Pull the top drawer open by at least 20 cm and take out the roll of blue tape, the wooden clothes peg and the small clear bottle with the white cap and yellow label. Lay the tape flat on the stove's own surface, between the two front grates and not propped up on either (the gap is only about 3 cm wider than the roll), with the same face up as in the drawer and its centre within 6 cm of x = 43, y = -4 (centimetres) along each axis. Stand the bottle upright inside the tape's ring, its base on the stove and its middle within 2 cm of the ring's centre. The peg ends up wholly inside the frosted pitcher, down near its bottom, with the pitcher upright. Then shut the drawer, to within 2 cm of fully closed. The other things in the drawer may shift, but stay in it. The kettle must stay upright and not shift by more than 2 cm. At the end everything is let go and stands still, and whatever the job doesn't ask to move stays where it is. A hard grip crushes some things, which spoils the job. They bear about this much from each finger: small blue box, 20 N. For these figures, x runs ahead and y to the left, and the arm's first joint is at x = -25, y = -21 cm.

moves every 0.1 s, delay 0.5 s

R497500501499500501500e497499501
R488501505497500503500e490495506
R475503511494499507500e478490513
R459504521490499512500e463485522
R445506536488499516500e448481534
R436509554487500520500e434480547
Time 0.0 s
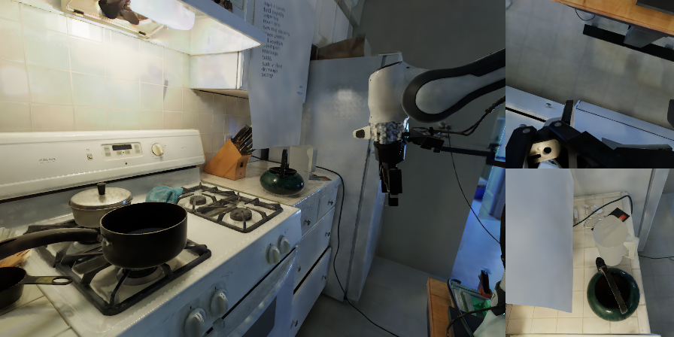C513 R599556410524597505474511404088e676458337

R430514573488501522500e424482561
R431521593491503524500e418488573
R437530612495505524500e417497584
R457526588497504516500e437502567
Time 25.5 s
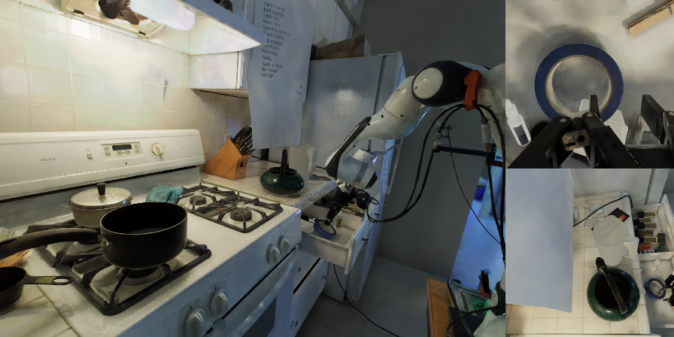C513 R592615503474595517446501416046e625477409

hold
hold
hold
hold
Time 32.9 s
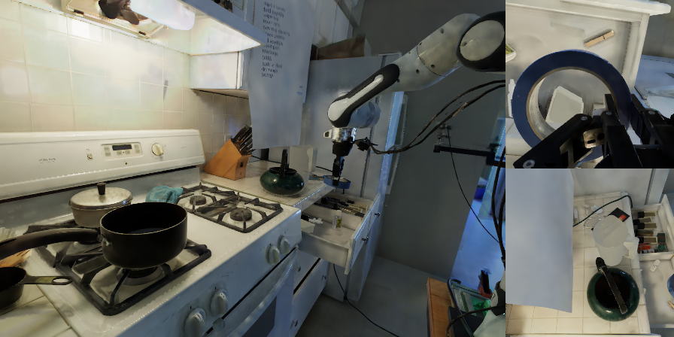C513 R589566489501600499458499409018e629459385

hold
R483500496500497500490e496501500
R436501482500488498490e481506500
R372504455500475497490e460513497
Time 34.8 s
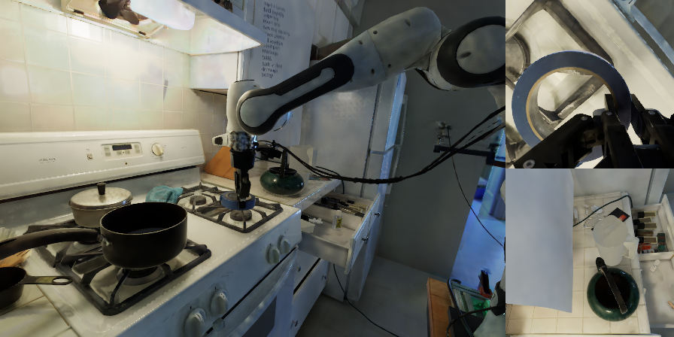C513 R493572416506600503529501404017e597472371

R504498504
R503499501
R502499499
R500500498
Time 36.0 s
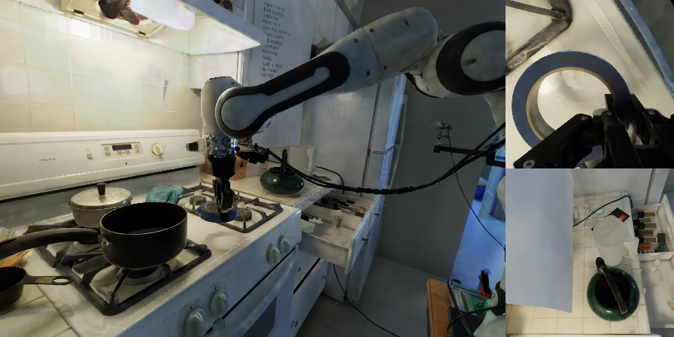C513 R486573403508600503538500407017e592475368

R500514499
R499525499
R498533499
R497528499
R497525500
R498521500
R499517500
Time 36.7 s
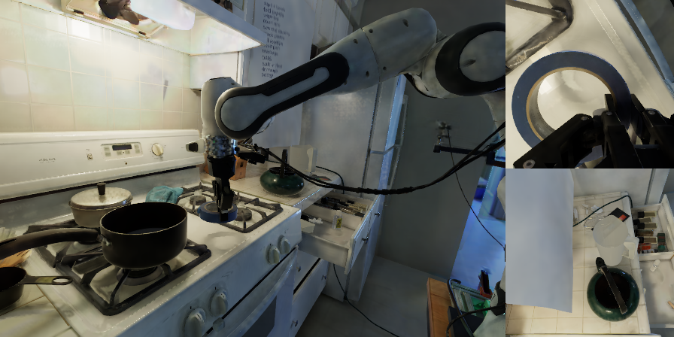C513 R486574403509600503538500407017e592476368

R500516500
R501514500
R502513499
R502513499
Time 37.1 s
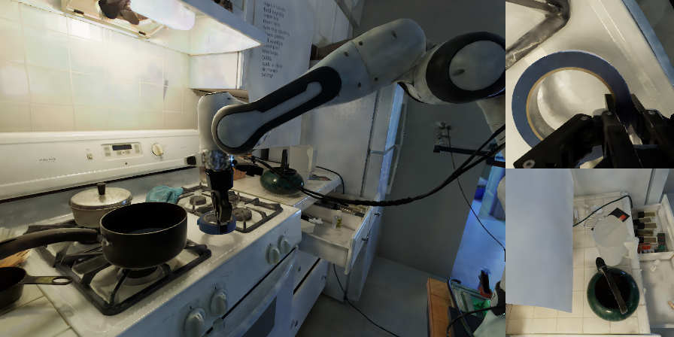C513 R486582403511599503538499408017e589479368

R502513499
R502512499
R502509499
R502506498
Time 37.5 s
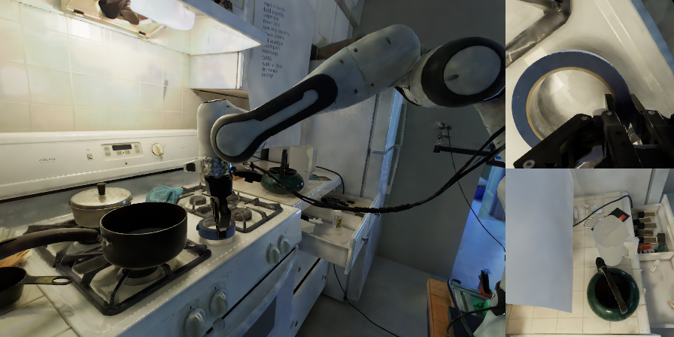C513 R486587403510599503538499408017e588480369

R501503498
R501502498
R501502498
R501502498
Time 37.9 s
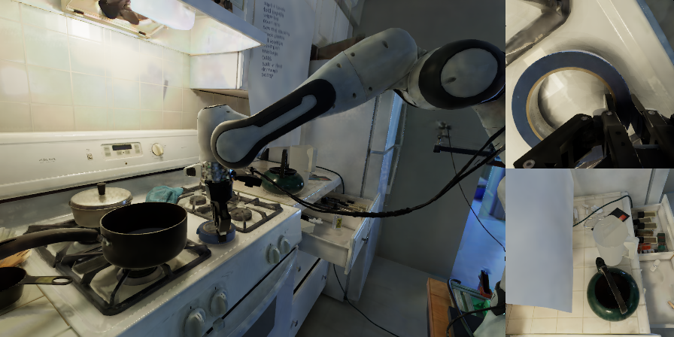C513 R486589403510599503538499408017e587481369

R502502498
R503500498
R504500498
R504501498
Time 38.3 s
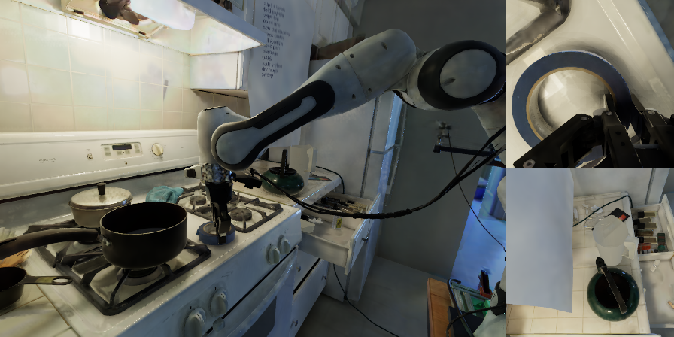C513 R486590403510599504538499408017e587481369

R504501498
R503501498
R502501499
hold
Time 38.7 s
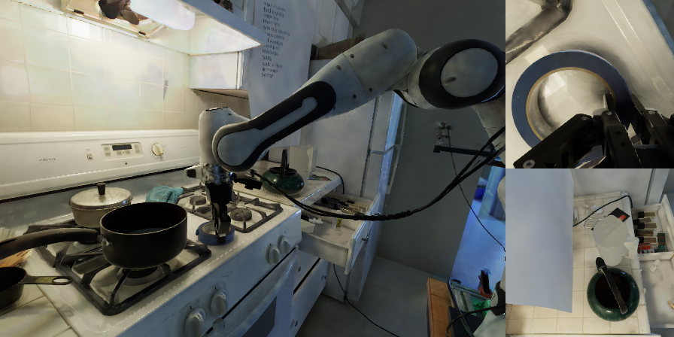C513 R485590404508600504538500408017e587481369

hold
hold
R500499500500500500529
R500498500500500500529
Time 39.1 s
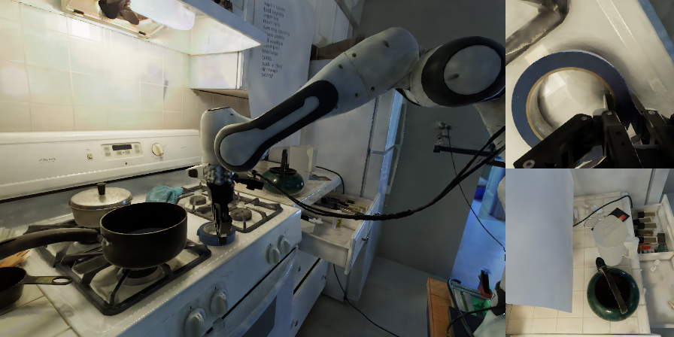C513 R486590403508600503538500407017e588480369

R500490500500500500528
R499481500500500500519
R508463506500501500509
R518447512
R528452521500505500500
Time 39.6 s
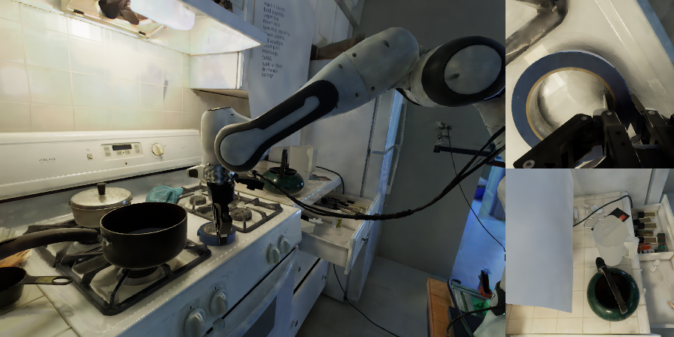C513 R486591403508600503538500407022e588480369

R536463528501508500500
R540480531501509499500
R541492532500510499500
R538498531500510500500
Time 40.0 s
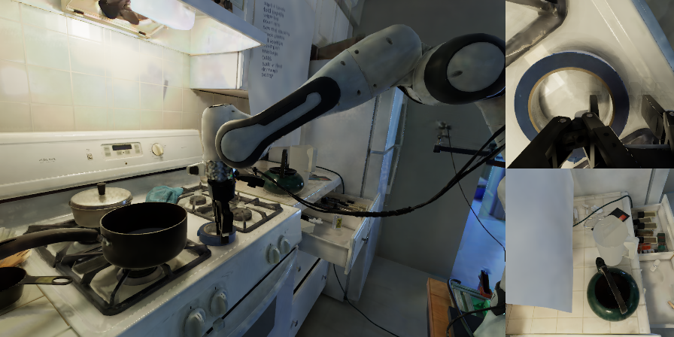C513 R487587403508600503537500407046e590478369

R535499531501511501500
R533498532501511501500
R532497532502511502500
R531496532502511502500
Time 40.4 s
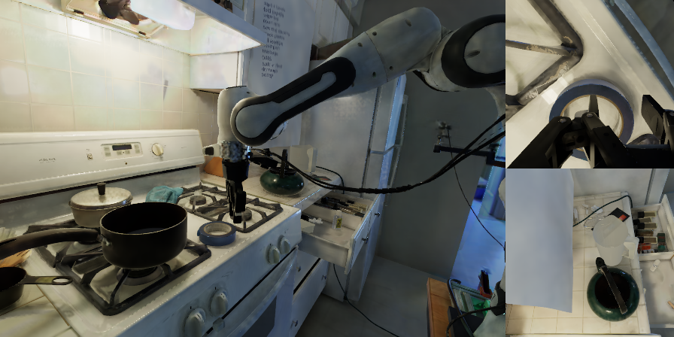C513 R496577412508600502531500405046e597471370

R531495532502511502500
R531495532501511502500
R531495533501511502500
R530495533502511502500
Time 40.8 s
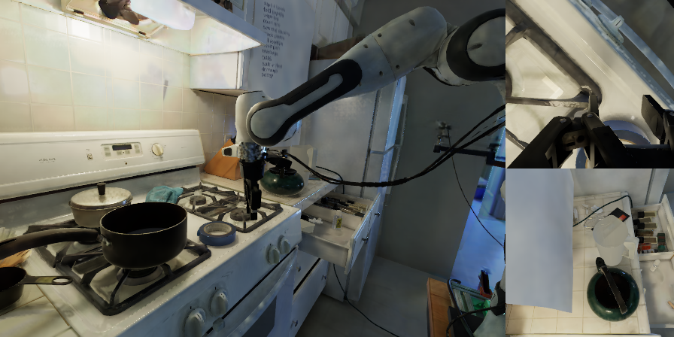C513 R507578422509600501521499402046e602468372

R530495534502511502500
R529495533502511502500
R529495533502511502500
R529495534502511502500
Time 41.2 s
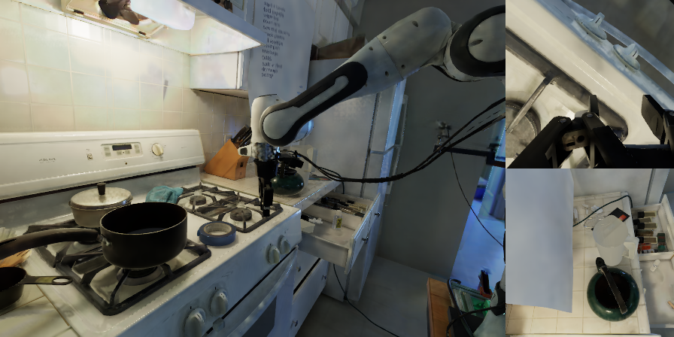C513 R519579433508600500509499400046e606465374

R529495534502511502500
R529495534502511502500
R528495535502511502500
R528495535502511502500
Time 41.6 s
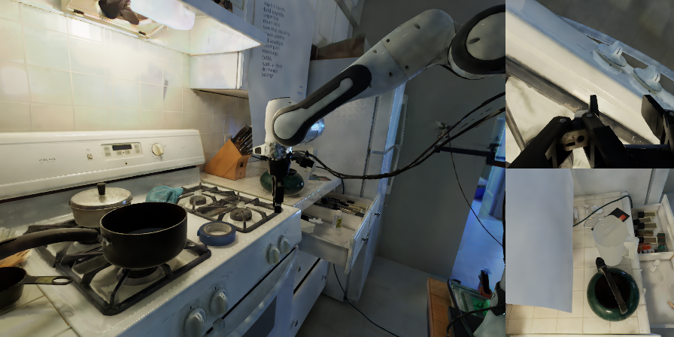C513 R529579443508600500499500400046e610464376

R528495535502511502500
R528496536502511501500
R528496536502510501500
R527496537502510501500
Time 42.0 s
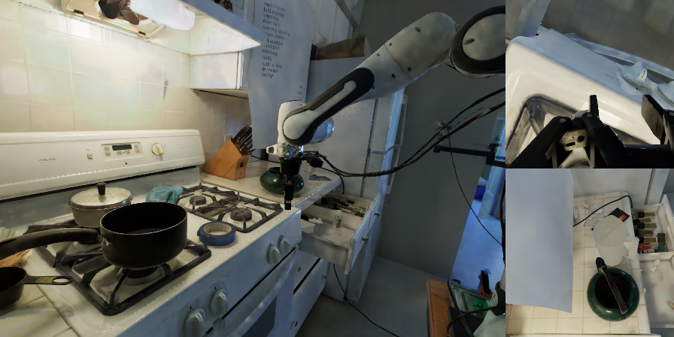C513 R539580453507600499488500401046e613463378

R527497538502510501500
R527499539502510501500
R526501540502510501500
R526503541502510501500
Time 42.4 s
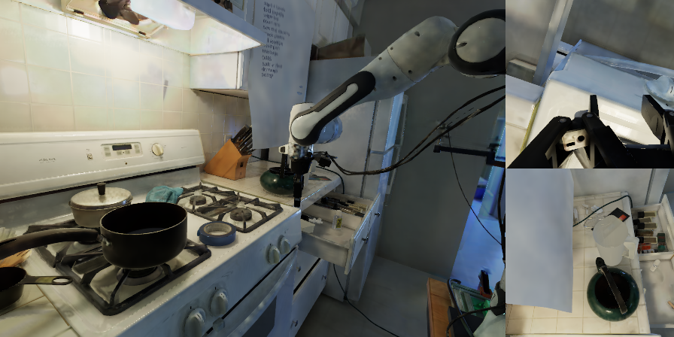C513 R549580463506600499477500403046e615463380

R525504543502509501500
R525505544502509500500
R524504546502508500500
R524505548502508500500
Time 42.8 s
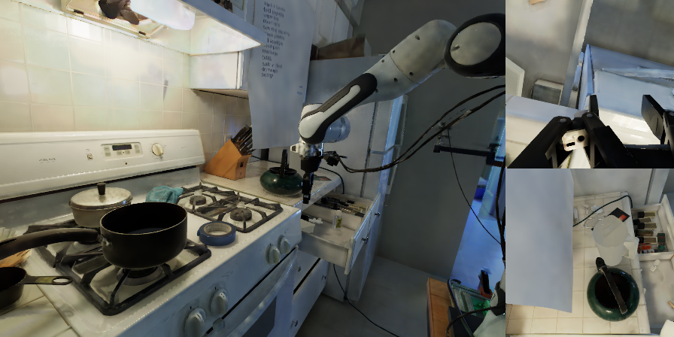C513 R559580472505600498466500406046e617463383

R523505549503508500500
R523506550503507499500
R523507550502507499500
R523507550502507499500
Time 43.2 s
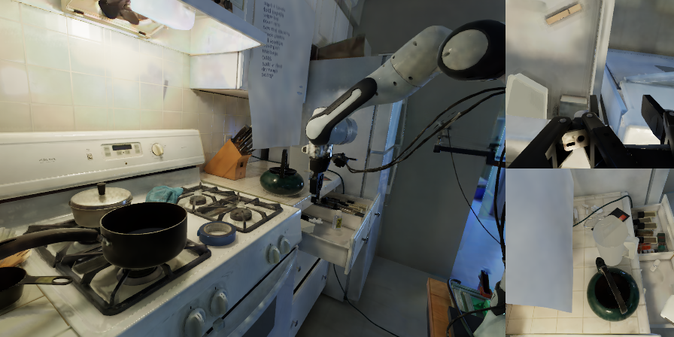C513 R570582480503600497455499411046e618464387

R524508550502507499500
R525509550502507499500
R525509549501507499500
R524510549501507499500
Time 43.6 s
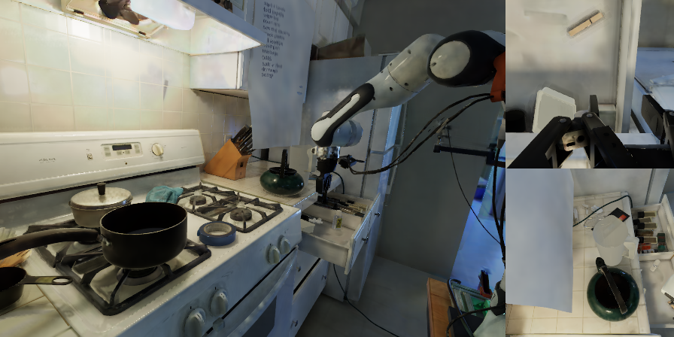C513 R579584490502600498446499416046e618467392

R524510549501507499500
R524510548501507499500
R525510547500507499500
R525510547500507499500
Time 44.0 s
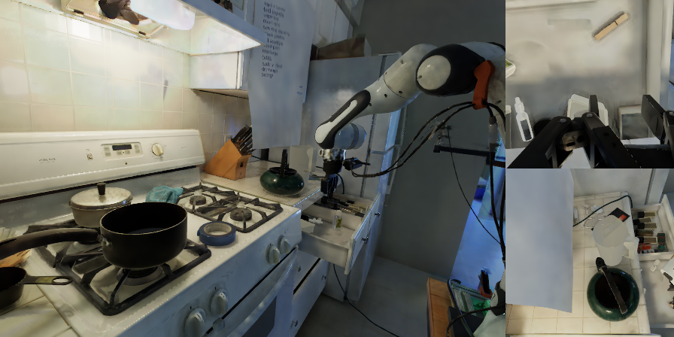C513 R587587500501600498438499421046e617470397

R525510547500507499500
R525511547500508499500
R524512547499508498500
R515509537499505498500
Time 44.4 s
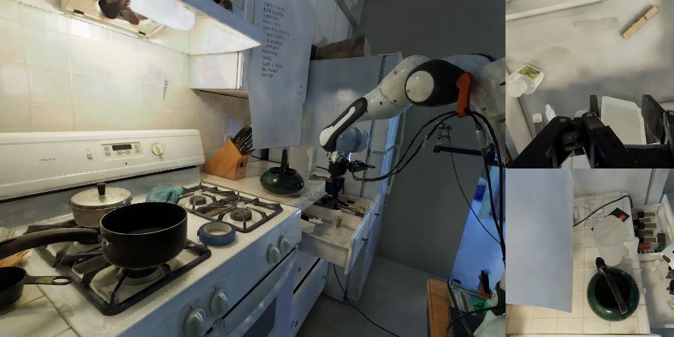C513 R596591510500600499430500428046e617476404

R512511534499503498500
R508511532500502498500
R507512530500502498500
R504509525
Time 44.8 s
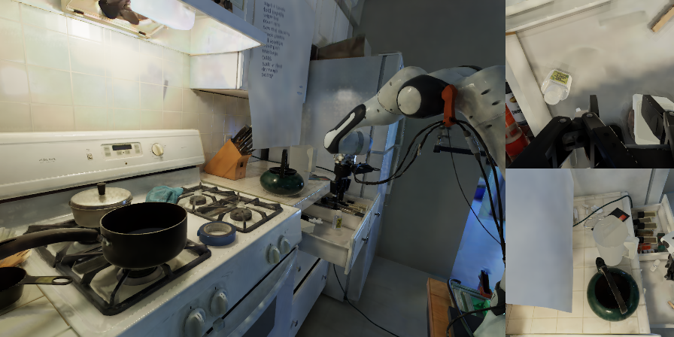C513 R606594521499600500424499435046e619482411

R502509523
R501508521
R500507519
R499507518
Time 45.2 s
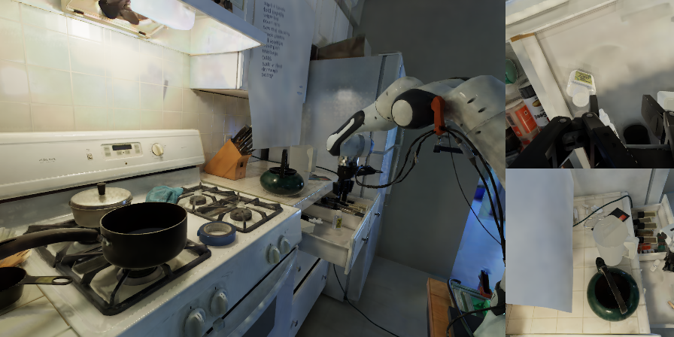C513 R612597528499600500421499439046e620488416

R498507517
R498506516
R498506516
R498506515
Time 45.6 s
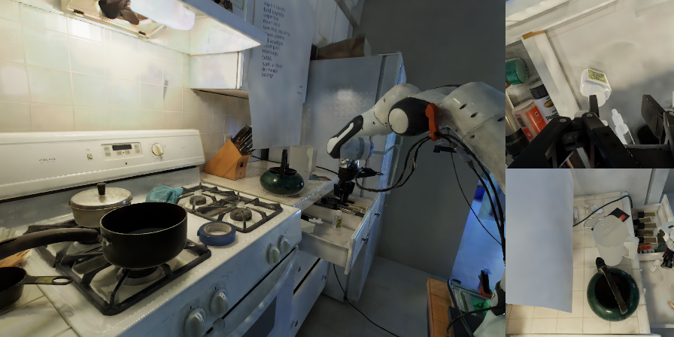C513 R615600532500600500420500440046e621492419

R496504514
R494503512
R493501510
R493500509
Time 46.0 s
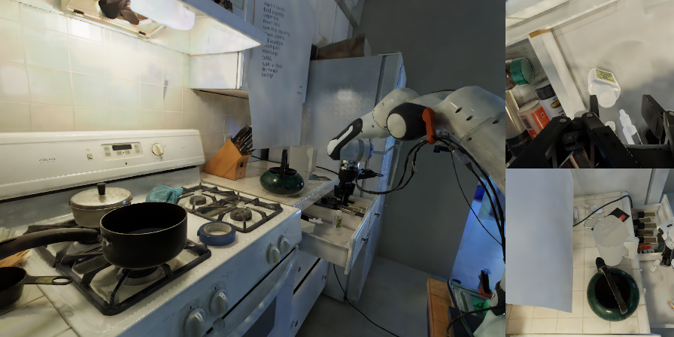C513 R617602534500600500419500441046e621495421

R493500508
R494499509
R495497510
R496495508
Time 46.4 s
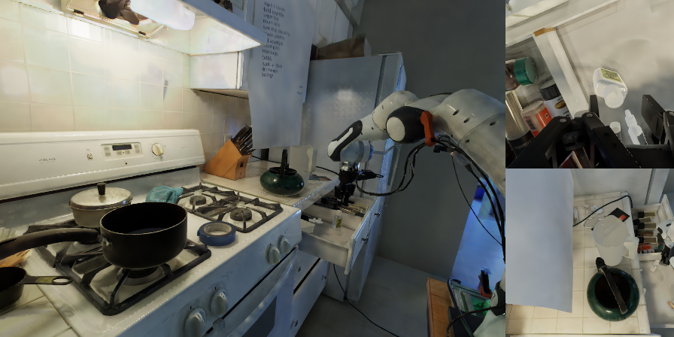C513 R618604536501600500419500441046e622497423

R497495506
R499496503
R500497500
hold
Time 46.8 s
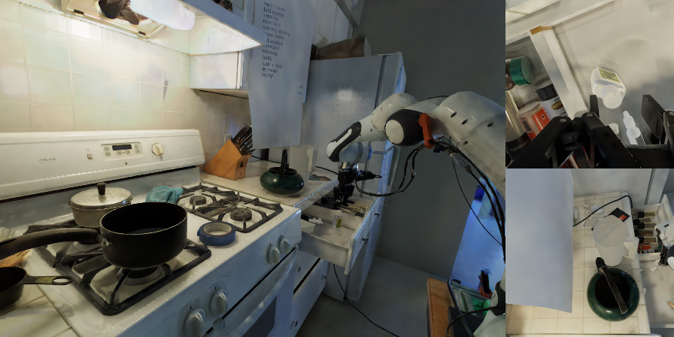C513 R616605536501600498420499440046e622499424

R501500498
R501500498
R501500498
R501500498
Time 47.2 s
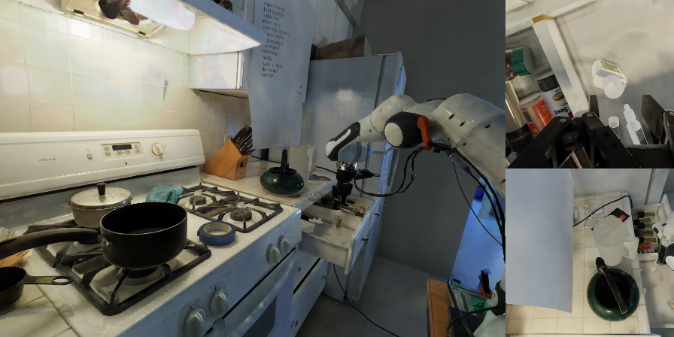C513 R615604538500600499420500439046e622500424

R501500498
R501500498
R501500498
R501500498
R501511498
R501519498
R501525499
R500521501
R500519504
R500516505
R499514506
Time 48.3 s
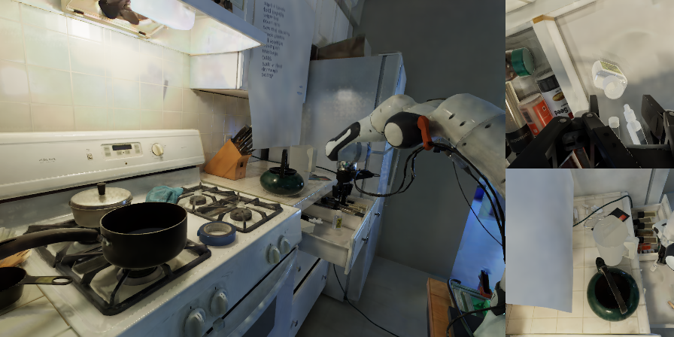C513 R616605537500600498420499440046e622501425

R499513506
R499512507
R499512507
R498512507
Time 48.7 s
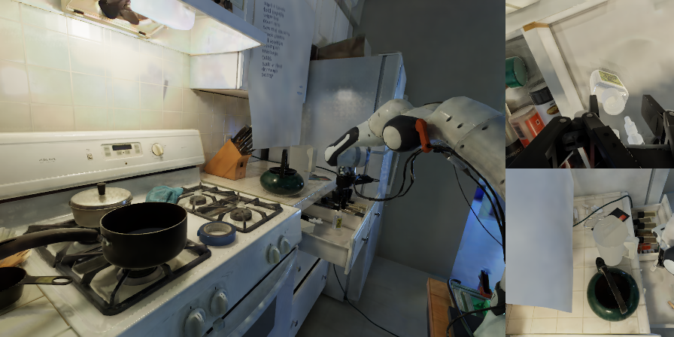C513 R616611536501600497420499439046e621503425

R498511507
R498508508
R498505508
R498502508503500501500
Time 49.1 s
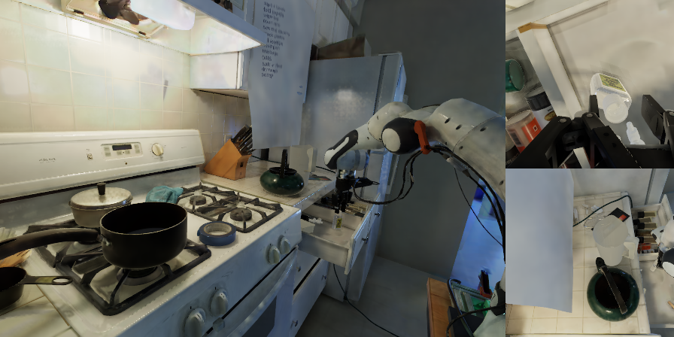C513 R616615536502600497420499439046e621505426

R498501508503500501500
R497501508503500502500
R497501508
R498501506
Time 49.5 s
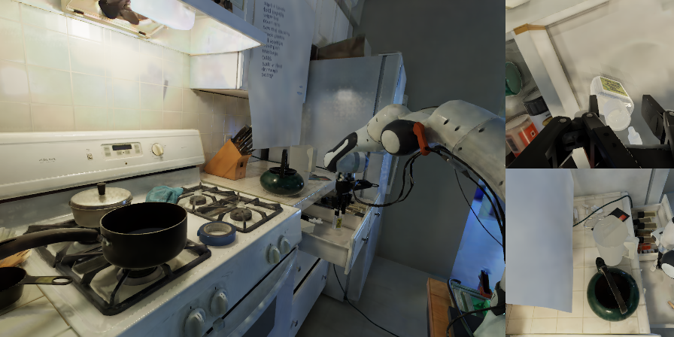C513 R616617536502600497420500439046e621506426

R498502504
R499502503
R499501502
hold
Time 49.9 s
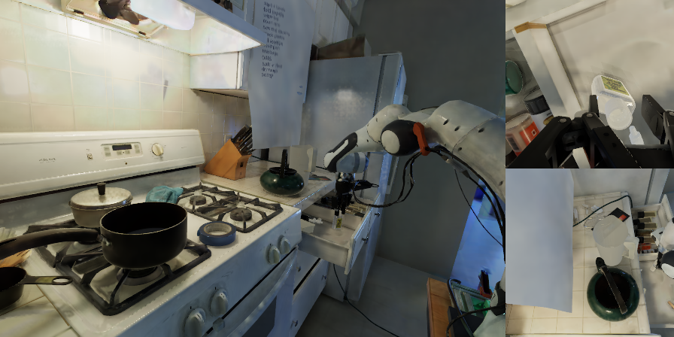C513 R616617536502600498420500439046e621506426

hold
hold
hold
hold
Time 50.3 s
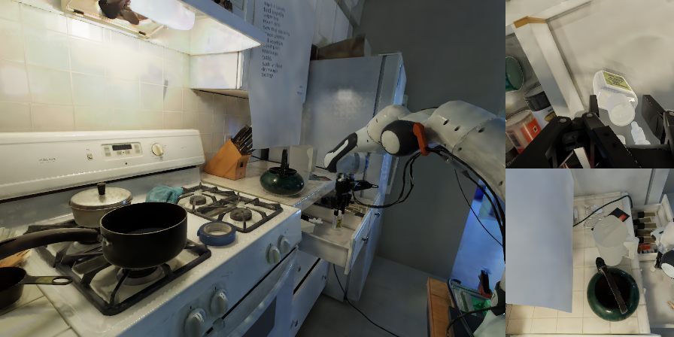C513 R616617537501600499420500440046e621506427

R500500500499500499460
R500501499499500499460
R500500499499500499460
R501500498499501500468
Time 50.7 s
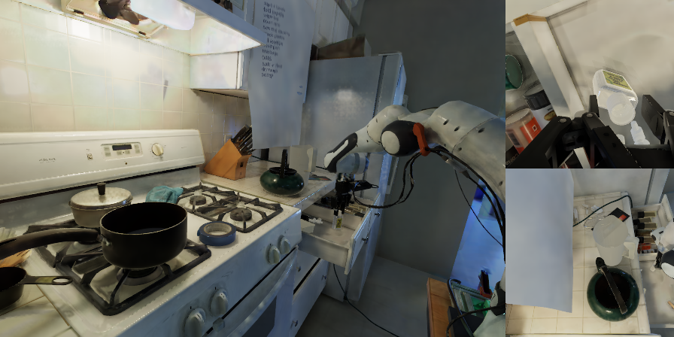C513 R616617538500600500420500439046e621506427

R501499498499501500477
R501499498499501500478
R501499498499501500478
hold
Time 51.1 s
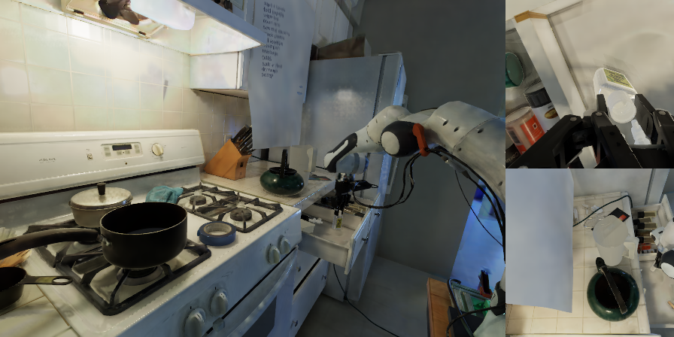C513 R616617538500600500421500439023e621507427

hold
hold
hold
R498489497500500499490
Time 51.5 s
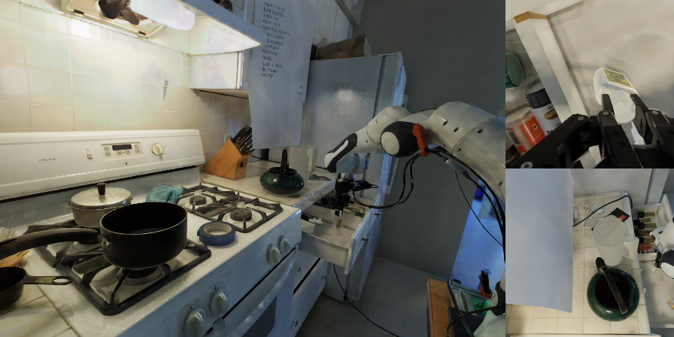C513 R616617538500600499421500439022e621507427

R496479495
R492459488500498499490
R489441481500497499490
R488428473500496499490
R488423465499495499490
R489425456499495499490
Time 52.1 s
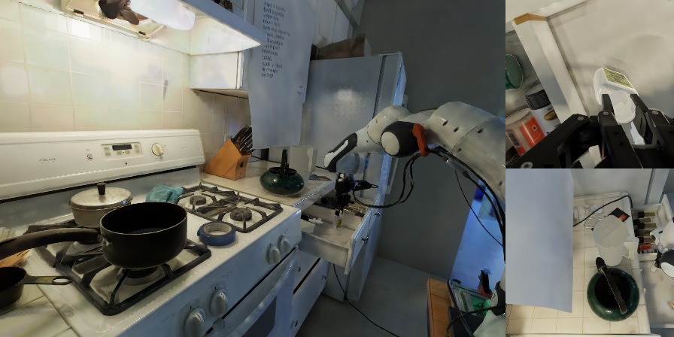C513 R616617538500600499421499439022e621506427

R489429451499495499490
R490434446499496499490
R490437443498496499490
R490439441498496499490
